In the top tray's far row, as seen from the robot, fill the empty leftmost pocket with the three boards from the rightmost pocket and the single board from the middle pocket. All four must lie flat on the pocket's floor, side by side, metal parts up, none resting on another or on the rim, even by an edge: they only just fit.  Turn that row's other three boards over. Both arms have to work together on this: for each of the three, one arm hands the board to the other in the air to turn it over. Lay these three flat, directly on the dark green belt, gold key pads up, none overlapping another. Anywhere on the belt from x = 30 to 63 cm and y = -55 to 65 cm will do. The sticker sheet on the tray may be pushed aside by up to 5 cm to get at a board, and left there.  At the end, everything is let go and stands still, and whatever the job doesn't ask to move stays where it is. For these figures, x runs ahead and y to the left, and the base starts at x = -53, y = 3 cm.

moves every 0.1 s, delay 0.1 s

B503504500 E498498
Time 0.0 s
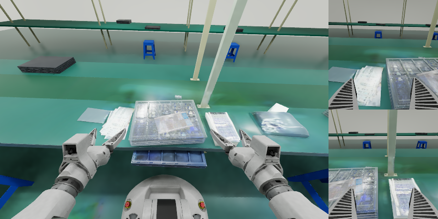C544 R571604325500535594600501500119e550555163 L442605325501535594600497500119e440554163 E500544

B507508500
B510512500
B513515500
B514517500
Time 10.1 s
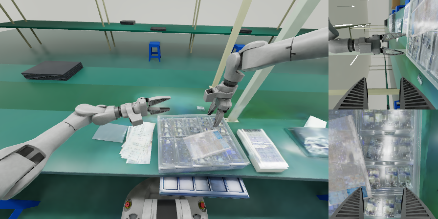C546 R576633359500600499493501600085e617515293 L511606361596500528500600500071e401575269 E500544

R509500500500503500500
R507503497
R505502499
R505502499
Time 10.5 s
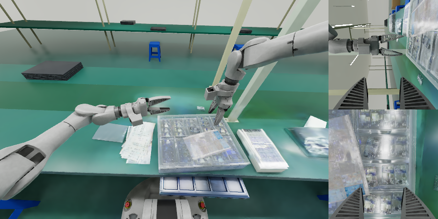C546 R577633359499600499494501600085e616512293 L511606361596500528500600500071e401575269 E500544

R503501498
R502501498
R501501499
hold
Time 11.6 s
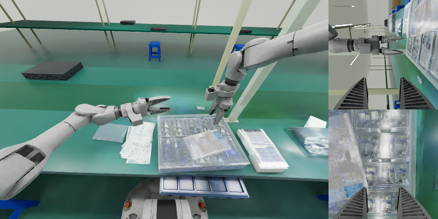C546 R576635358499600500492500600038e615512293 L511606361596500528500600500071e401575269 E500544

R490517489500493499473
R489517489500493499482
R489517489499494500500
R491516489499494500500
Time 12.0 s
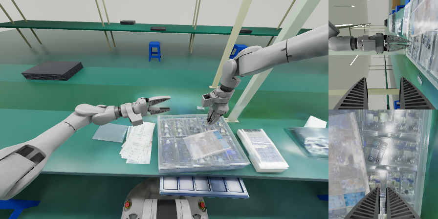C546 R572641355500600500485500599013e615513294 L511606361596500528500600500071e401575269 E500544

R492515491500495499500
R495509493500497499500
R499504496
hold
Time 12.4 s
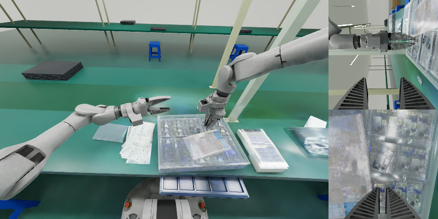C546 R569644352500600499480501598014e614514295 L511606361596500528500600500071e401575269 E500544

R502501500
R502501500
hold
hold
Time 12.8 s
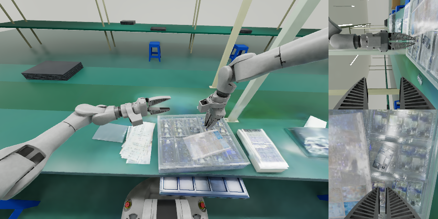C546 R570644352500600499480501598014e614515295 L511606361596500528500600500071e401575269 E500544

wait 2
R500503499
R500506499
R501506496
R502505493
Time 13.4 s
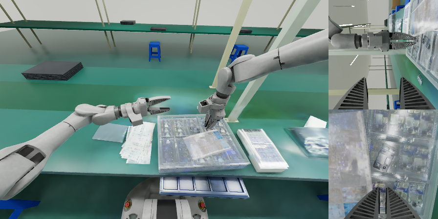C546 R570646351500600500480501598014e614515295 L511606361596500528500600500071e401575269 E500544

R503503490
R504500488
R504498489
R504498489
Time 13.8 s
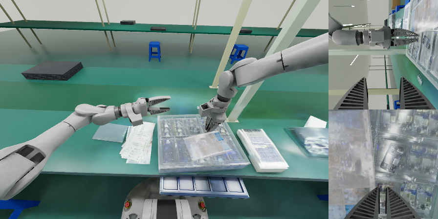C546 R571647346500600499480501598014e616515293 L511606361596500528500600500071e401575269 E500544

R504498490
R504498490
R503498494
R502499497
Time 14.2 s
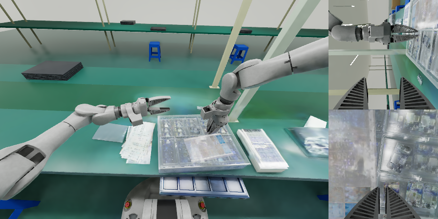C546 R572647343500600500480500598014e618514291 L511606361596500528500600500071e401575269 E500544

R502499499
hold
hold
hold
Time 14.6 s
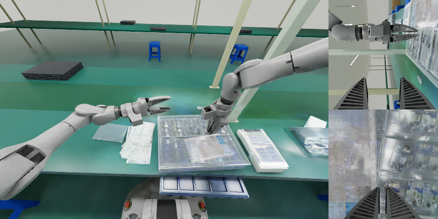C546 R572647343500600500480500598014e619513290 L511606361596500528500600500071e401575269 E500544

hold
R500492501
R500484502
R502487515500499501526
R503494526500497501526
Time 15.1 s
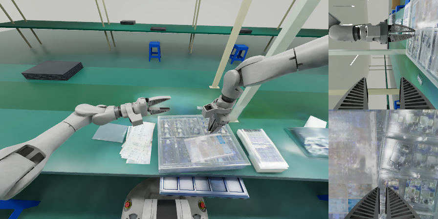C546 R573643344500600499480501598024e618513291 L511606361596500528500600500071e401575269 E500544

R502504522501497500515
R499511509
R498508503
R497503503
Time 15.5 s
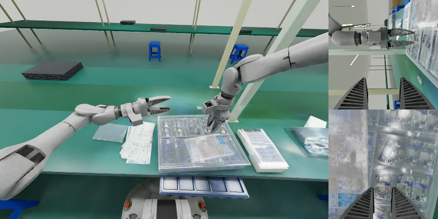C546 R575645349501600499478502598038e617514292 L511606361596500528500600500071e401575269 E500544

R497500503
R497500503
R497500503
R497500503
R498500502
R499500502
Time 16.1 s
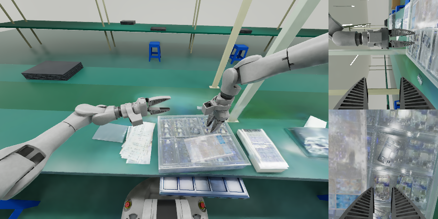C546 R574645349501600499478501597038e617514292 L511606361596500528500600500071e401575269 E500544

hold
hold
hold
hold
R496493495500503500476
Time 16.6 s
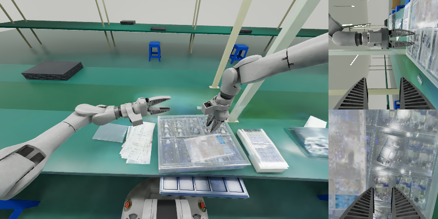C546 R574645350500600499478501597038e617514292 L511606361596500528500600500071e401575269 E500544

R493487491500505500476
R493494490500506500489
R494504491500506500500
R498505492499504500500
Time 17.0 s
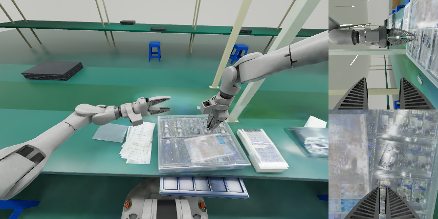C546 R571643347500600500484500599013e617513292 L511606361596500528500600500071e401575269 E500544

R500503494
R501501497
R501501497
R501500497
R501500498
hold
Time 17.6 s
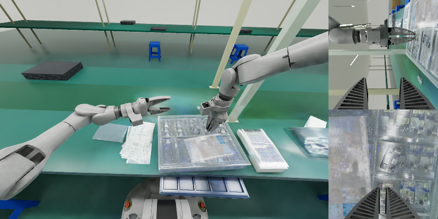C546 R571644346500600499485501599013e617514292 L511606361596500528500600500071e401575269 E500544

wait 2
R501503498
R501507497
R502507494
R503506491
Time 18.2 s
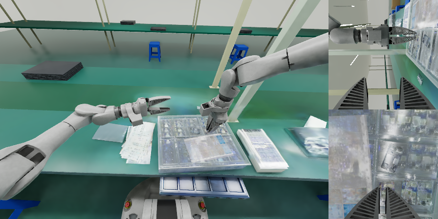C546 R571646344500600499486501599013e618514292 L511606361596500528500600500071e401575269 E500544

R503503488
R503500488
R503499493
R502500496
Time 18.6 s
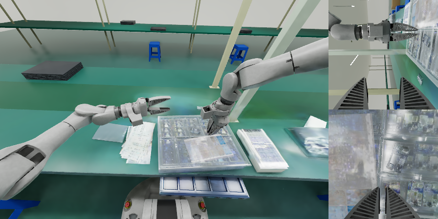C546 R571646341500600499486501599013e619514290 L511606361596500528500600500071e401575269 E500544

R502501498
R502501498
R502501498
R502501498
R502500499
R502501499
R501501499
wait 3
R501492501
R502484502
R503486516501498500526
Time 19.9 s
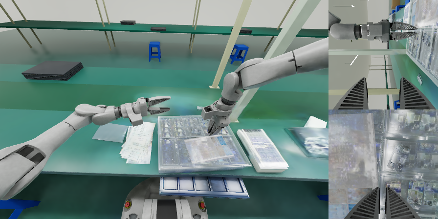C546 R573644340500600498486502599013e619513290 L511606361596500528500600500071e401575269 E500544

R505492530501496501526
R503502525501497501515
R499510512
R497508504
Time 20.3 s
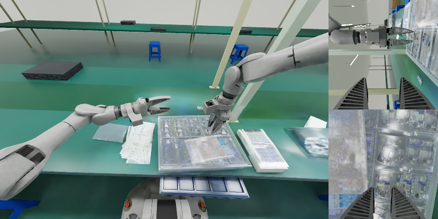C546 R575645347500600498483502599038e618513291 L511606361596500528500600500071e401575269 E500544

R496502504
R496499505
R496499505
R496499505
R496498505
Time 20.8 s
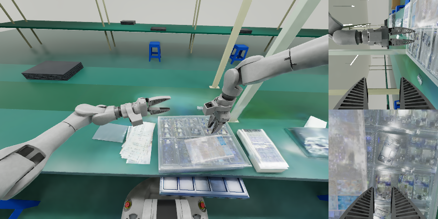C546 R575645348500600498483502599038e618514292 L511606361596500528500600500071e401575269 E500544

R497499503
R498499502
hold
hold
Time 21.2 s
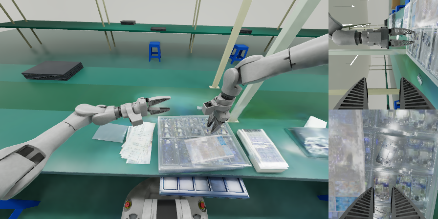C546 R574645348500600499482501598038e618514292 L511606361596500528500600500071e401575269 E500544

hold
R500501499500498500500
R501502497500496500500
R502506496
R501510496
R501510497
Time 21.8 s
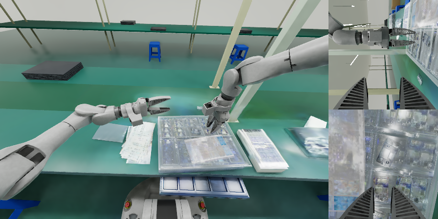C546 R574647348500600499479500598038e618515292 L511606361596500528500600500071e401575269 E500544

R501509497
R501505499
R501503499
hold
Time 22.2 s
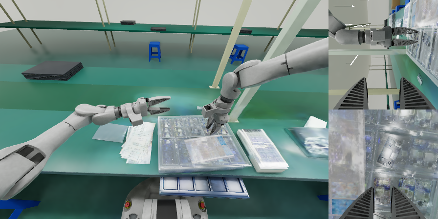C546 R574649348500600499479501598038e618516292 L511606361596500528500600500071e401575269 E500544

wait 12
R501502499
R501503499
R501502499
R501502499
R501502499500500500495
R501502499500500500495
R501502499500500500495
R501501500500500500492
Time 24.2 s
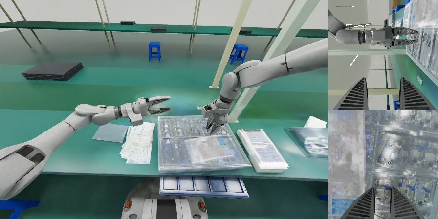C546 R574649348500600499479501598033e618515292 L511606361596500528500600500071e401575269 E500544

R501489499500500500495
R501476499500501500492
R497463501500502503495
R493457502500503507495
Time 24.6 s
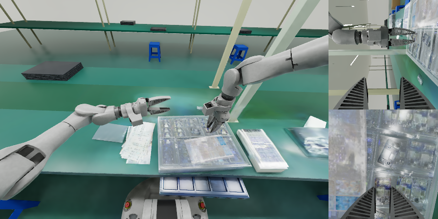C546 R574641348498600500480500598031e620514289 L511606361596500528500600500071e401575269 E500544

R478460506501505519506
R465466510501507529500
R461473512501509534500
R460477513501509535500
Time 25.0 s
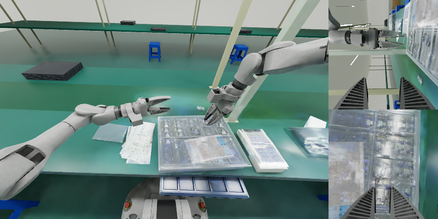C546 R561627352464593502488493599031e627517279 L511606361596500528500600500071e401575269 E500544

R461481510500509535500
R462483509500509535500
R463485509500509535500
R463486509500509534500
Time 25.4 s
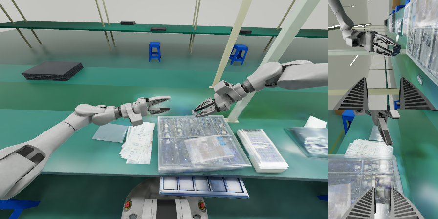C546 R544616357424565510504490599031e631531273 L511606361596500528500600500071e401575269 E500544

R463487508499509534500
R463488507499508534500
R465492505499507532500
R466495503499506530500
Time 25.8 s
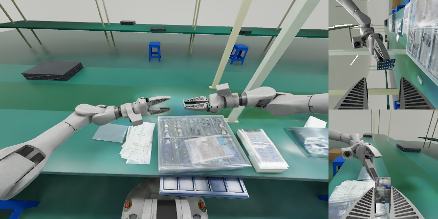C546 R529606364405522521521494598031e629545274 L511606361596500528500600500071e401575269 E500544

R473499499499504522500
R480504496499502514500
R490503498499501507500
R496503497
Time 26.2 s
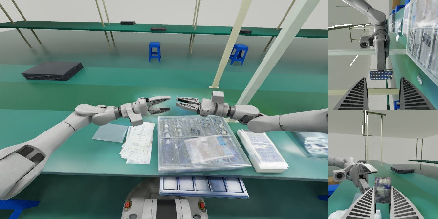C546 R521605364403500526526500597031e624557277 L511606361596500528500600500071e401575269 E500544

hold
hold
hold
L507500502
L514499505
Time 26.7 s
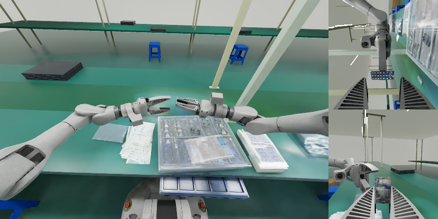C546 R521606364403500525525500597031e623558278 L511606361596500528500600500071e402576270 E500544

L520498507
L521496509
L518497508
L514497507
